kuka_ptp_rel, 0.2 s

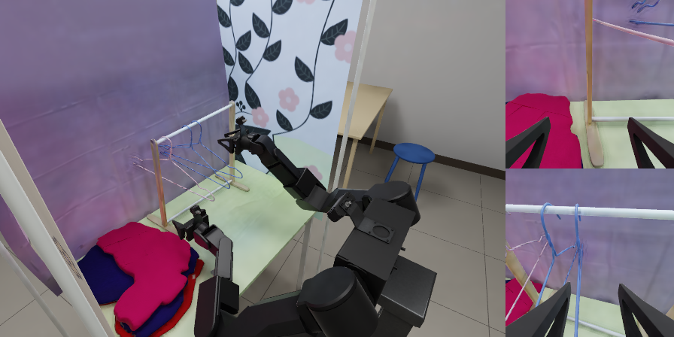R joints -59 14 22 -89 -24 -13 54, 763 -150 395, 98 20 -8, 20 -98 2, 49. L joints 49 -20 -60 83 43 47 -9, 757 106 166, 100 -6 0, -6 -100 -1, 80. Torso joints 120. Base. Camera 55 581 942, 50 -65 -56, -79 -61 0

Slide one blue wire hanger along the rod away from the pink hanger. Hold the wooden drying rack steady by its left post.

R: PTP_REL {A1 -0.76, A2 -0.66, A3 0.31, A4 2.54, A5 -0.20, A6 0.45, A7 -0.83}
R: GRIP(44.7)
L: PTP_REL {A1 1.06, A2 1.04, A3 0.56, A4 -3.78, A5 0.94, A6 -1.90, A7 1.09}
L: GRIP(80.2)
SET_base({forward 0.3, left 0.1, turn_left -0.01})
